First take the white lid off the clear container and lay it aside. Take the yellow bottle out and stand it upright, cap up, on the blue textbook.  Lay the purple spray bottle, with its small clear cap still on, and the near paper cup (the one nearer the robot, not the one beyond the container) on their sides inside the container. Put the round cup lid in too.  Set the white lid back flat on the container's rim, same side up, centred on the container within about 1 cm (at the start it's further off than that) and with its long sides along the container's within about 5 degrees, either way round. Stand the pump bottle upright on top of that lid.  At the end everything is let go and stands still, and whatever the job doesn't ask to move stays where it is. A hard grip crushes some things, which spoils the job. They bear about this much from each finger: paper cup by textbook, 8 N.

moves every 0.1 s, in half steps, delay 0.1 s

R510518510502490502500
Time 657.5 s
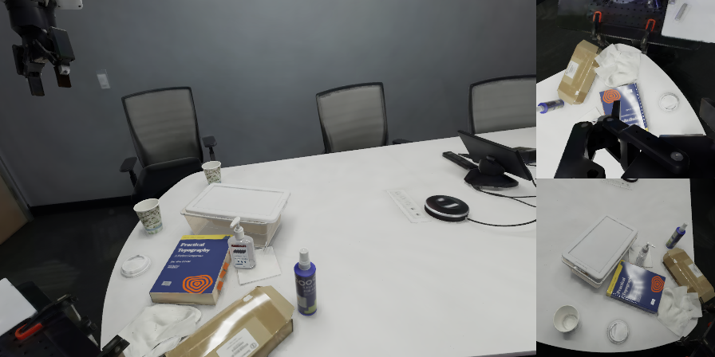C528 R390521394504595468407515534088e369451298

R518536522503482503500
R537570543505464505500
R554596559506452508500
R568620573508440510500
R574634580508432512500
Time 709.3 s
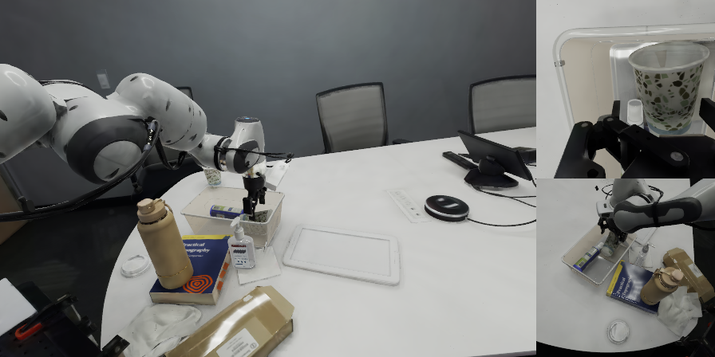C528 R478642458498599510464509407087e427528356

R452382457492514506500
R422410454490526506500
R374442451488546508500
R339462452488562506500
R314472452489574504500
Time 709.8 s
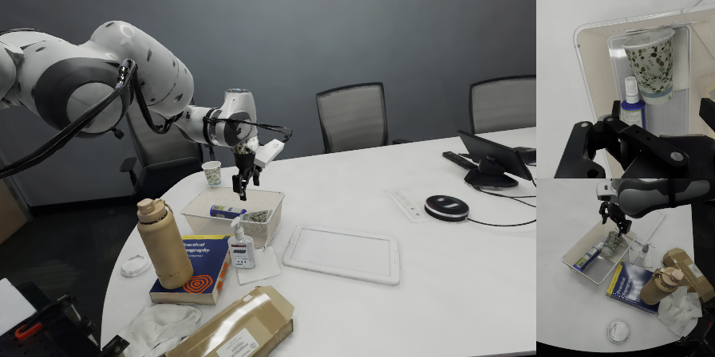C528 R471624456497600509451506413087e425509354

R303472446487582501500
R303470438486586499500
R308466434486590497500
R312474423486588497500
R318484416488586497500
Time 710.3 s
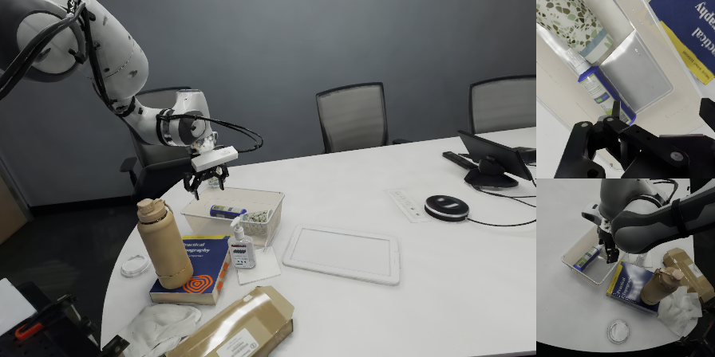C528 R437621454498600504415500447087e412493355

R327504402492578498500
R336520392495572497500
R345538379495566497500
R348548374497562497500
R348552372496560499500
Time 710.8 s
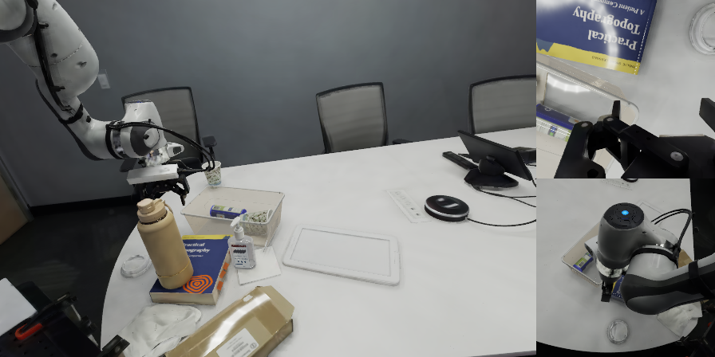C528 R406625442500600501400500491087e396482356

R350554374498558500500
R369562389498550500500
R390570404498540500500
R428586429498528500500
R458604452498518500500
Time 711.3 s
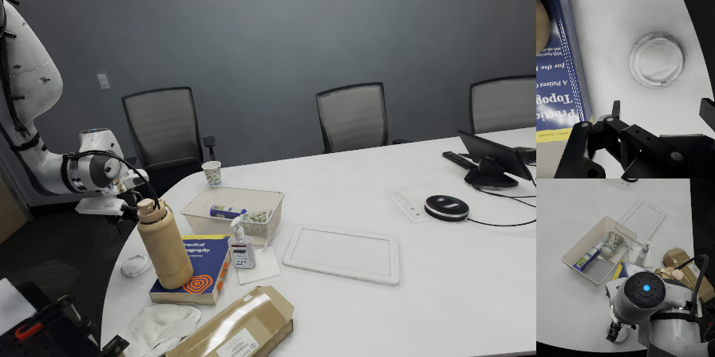C528 R382638426500600500402500522087e383481359

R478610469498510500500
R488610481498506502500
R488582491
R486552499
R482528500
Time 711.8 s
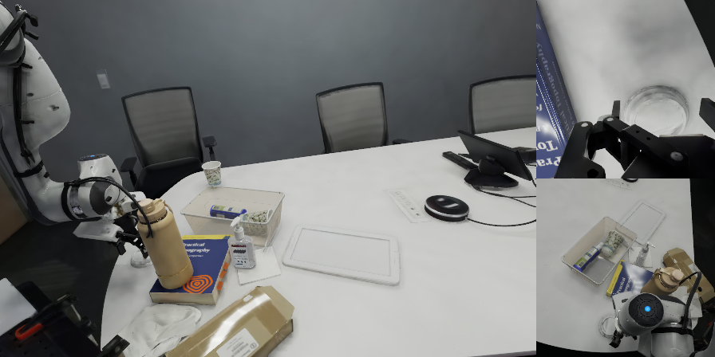C528 R380653421501600500404501527087e380490366

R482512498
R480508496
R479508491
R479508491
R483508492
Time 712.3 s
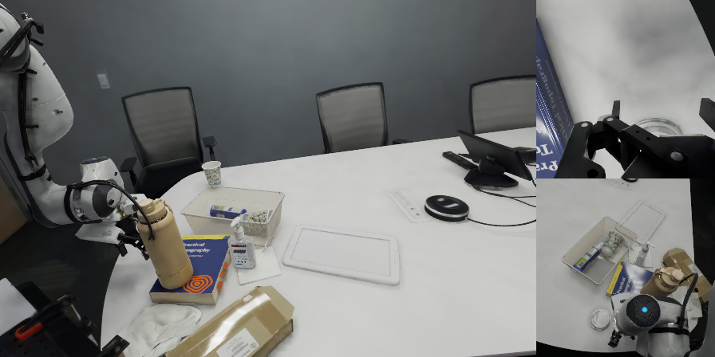C528 R380655422501600500404500528087e380493367

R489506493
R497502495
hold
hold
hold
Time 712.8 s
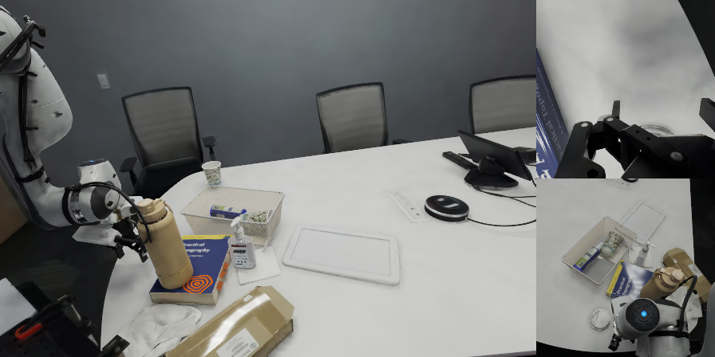C528 R377656421500600500404500528087e380493367

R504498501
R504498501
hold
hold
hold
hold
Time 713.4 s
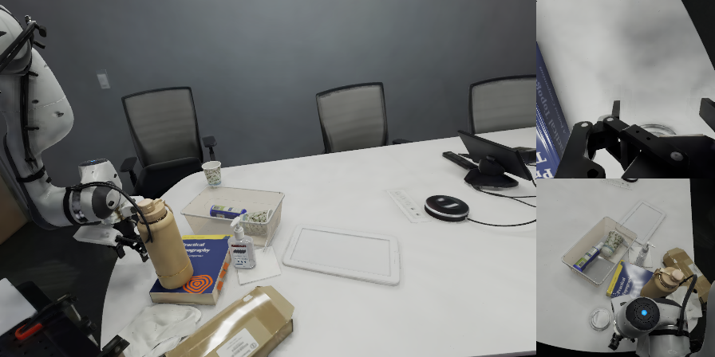C528 R378656421500600500404500528087e380493367

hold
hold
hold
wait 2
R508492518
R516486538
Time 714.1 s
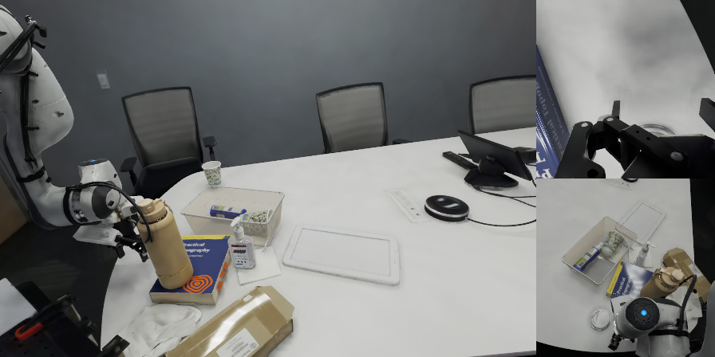C528 R378656421500600500404500528087e380493367

R523482563
R530482578
R531494583
R530506585
R524522577
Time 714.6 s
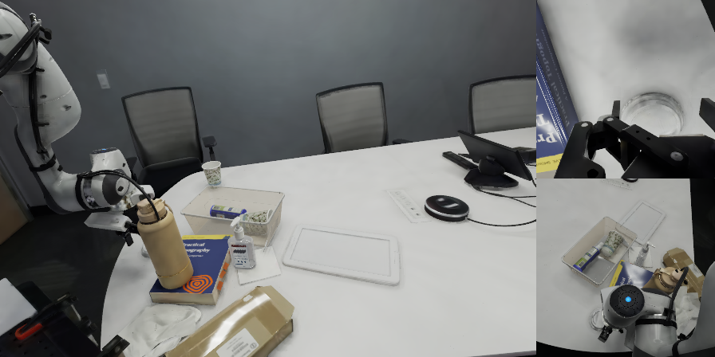C528 R383652432500600499405501530087e383494367

R519532570
R510534547
R502530529
R497524516
R494518509
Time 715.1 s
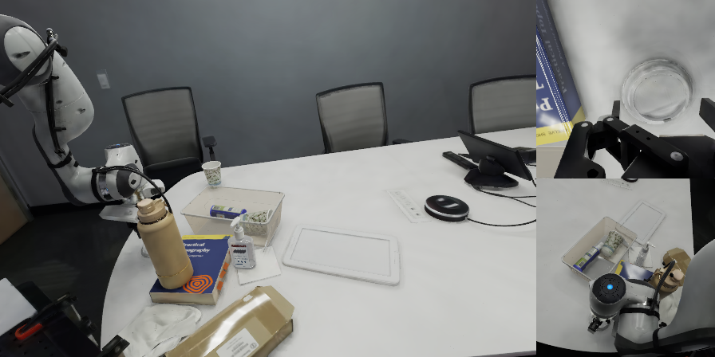C528 R386654441501600499404501529087e385499369

R495512505
R497506503
hold
hold
R498496498
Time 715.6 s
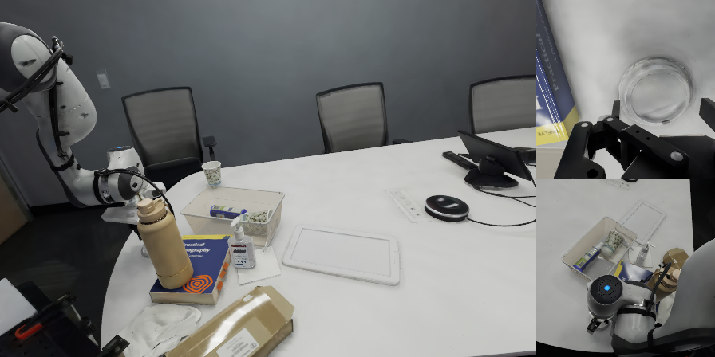C528 R386656443500600499404500528087e385501371

R498496498
R499496496
R499496496
R501496496
R501496496
R501496496
R501496496
R499508494
R496520491
R496530491
R497540493
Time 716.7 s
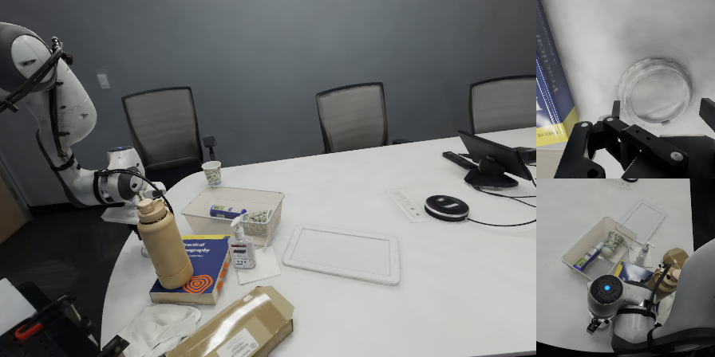C528 R386656442500600499404500528087e385502371

R498534498
R499526504
R501518513
R502512517
R502510517505500497460
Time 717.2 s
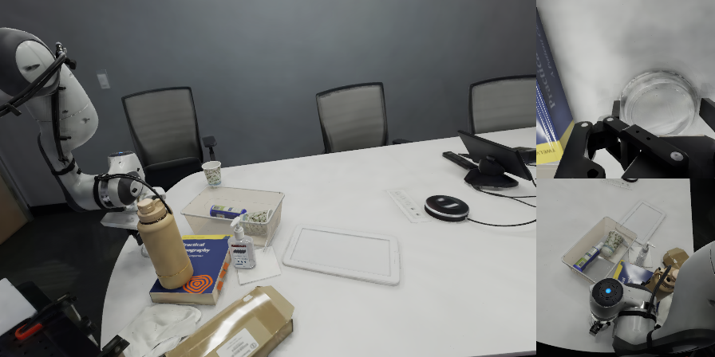C528 R385659440499600497404500528087e386503371

R503510513504500499460
R502510509502500498460
R503508505502500498460
R503478503500500498460
R502450498500500498460
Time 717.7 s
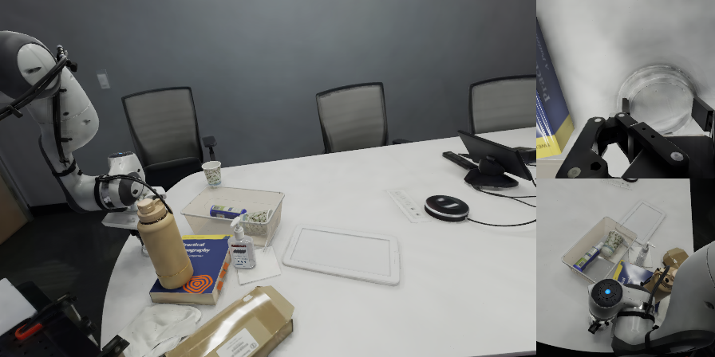C528 R385660442500600499404500527070e385504371

R506408499500500500460
R509368496
R517326489
R521298478494502501490
R527286471491500502490
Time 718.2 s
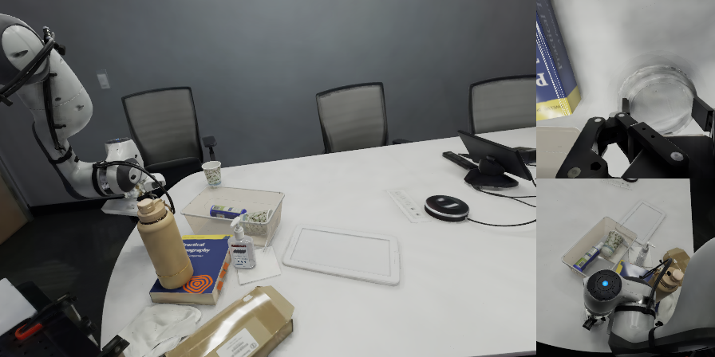C528 R387647447501600503404500528070e385496368

R532284466491500502490
R556320469493498505490
R579360477493498503490
R615428491495500503490
R638482504495500503490
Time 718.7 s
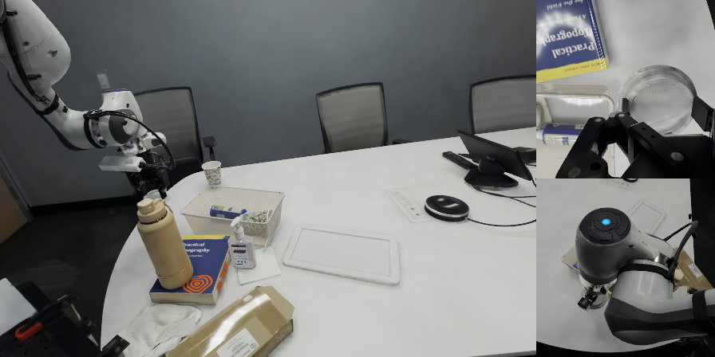C528 R398615451502600502404501529070e387479356

R653520522495500505490
R662542538495500505490
R659552550495500505490
R655556557497502503490
R626546553
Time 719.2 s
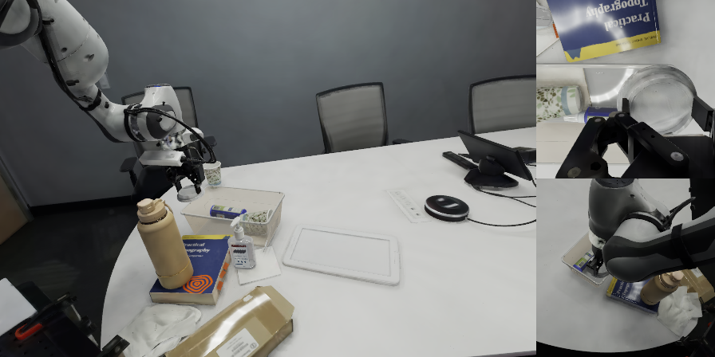C528 R427617455502600502405501531070e398486358

R601536545
R561518530
R531504519497498505490
R510494508495498505490
R502488500495498505490
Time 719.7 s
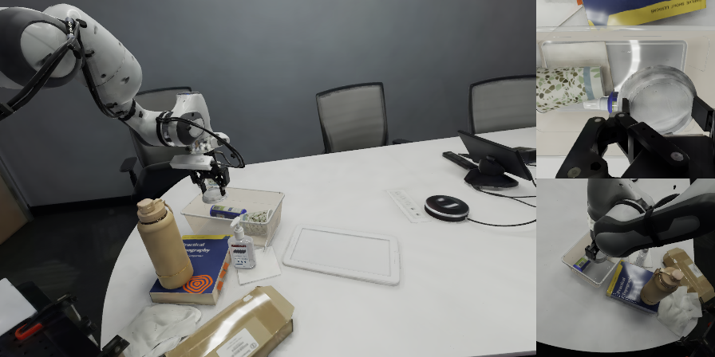C528 R442625462502600503405501532070e405499363

R501486496
R499488496
R499490496
R499494496
R499498496
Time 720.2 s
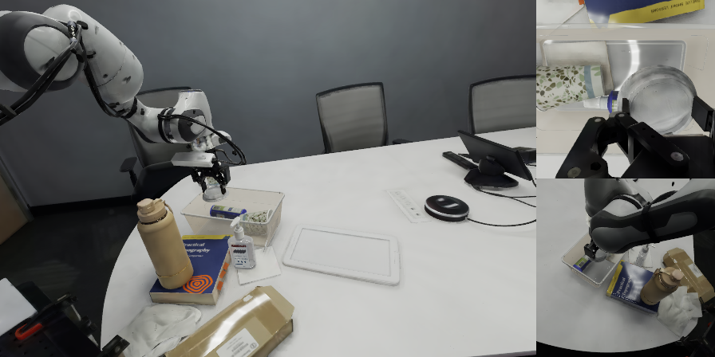C528 R442623462501600501405501531070e405500363

R501500496
R501500496
hold
hold
hold
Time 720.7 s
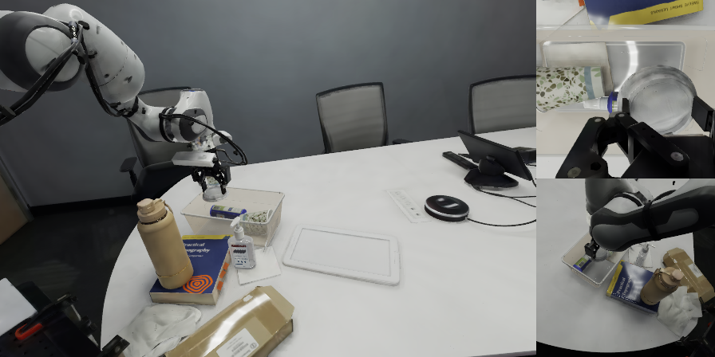C528 R442623462500600501405500531070e406501363

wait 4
R497528497
R493554496
R494586499
R497610503
R502620511
R509622516505498495490
R514604521505498495490
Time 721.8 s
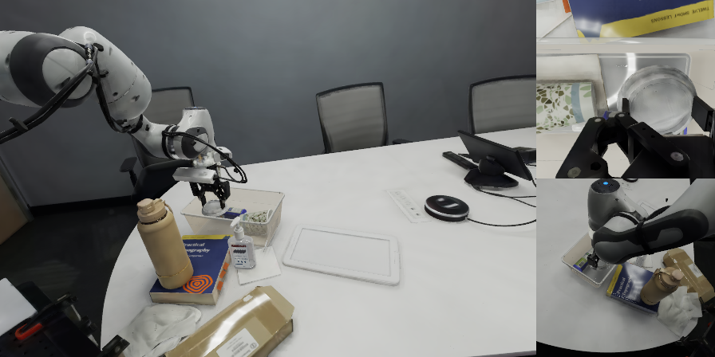C528 R440638459498600499405498531070e407508366

R516586522506498493490
R519568525506498493490
R519556523504498493490
R519552523504498493490
R520552521504498493490
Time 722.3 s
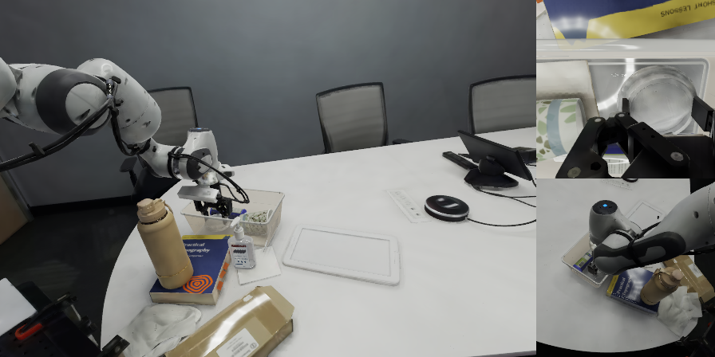C528 R439653459497600499405497531070e408519368

R518540520504498491490
R518526518504498491490
R516514518504498491490
R516506518504498491490
R517502516502496490518
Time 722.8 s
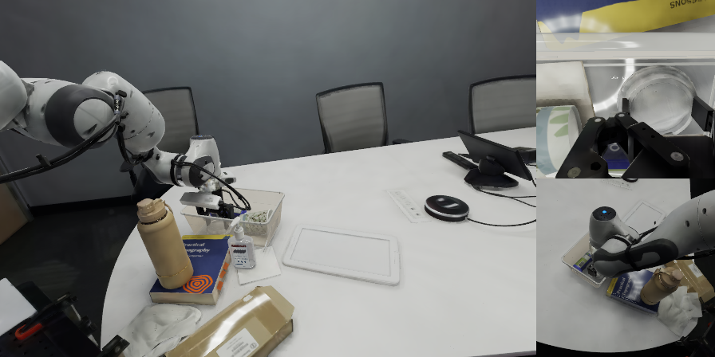C528 R439658460497600500405497532070e408524369

R515502514502496492518
R512504511502498492518
R506506508501500496512
R505506503
R502504500
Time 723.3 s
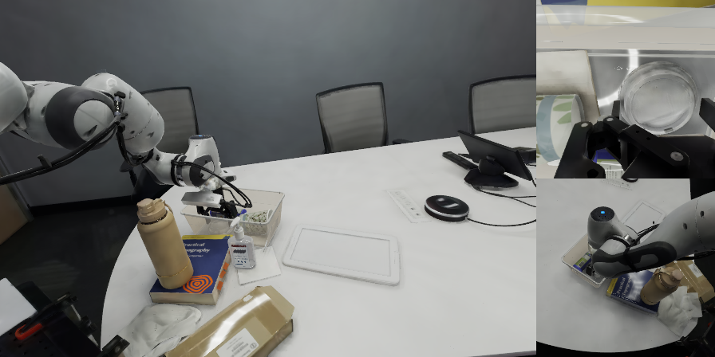C528 R441658462500600501404500530087e407525369

hold
hold
hold
hold
hold
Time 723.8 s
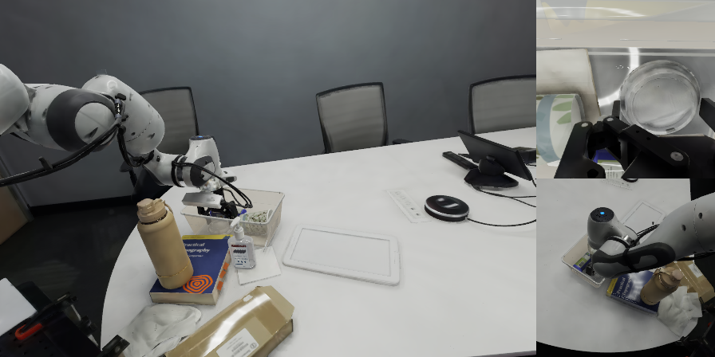C528 R442659462500600501405500530087e407526369

hold
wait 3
R498468498
R498436498
R499394496
R494358490
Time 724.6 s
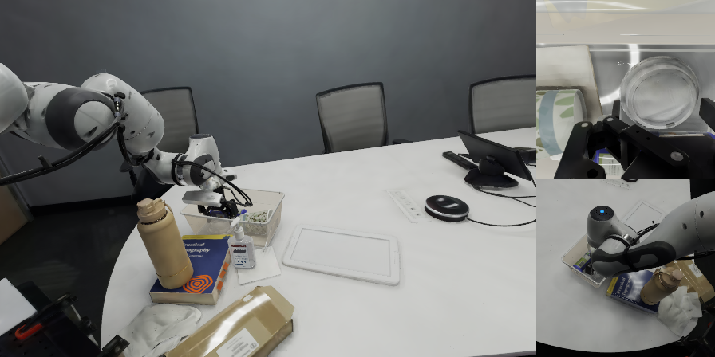C528 R442656463501600502405500531087e407524369

R488338479
R484330470495498503500
R488342461495492505500
R494356452493486505500
R524398438493462505500
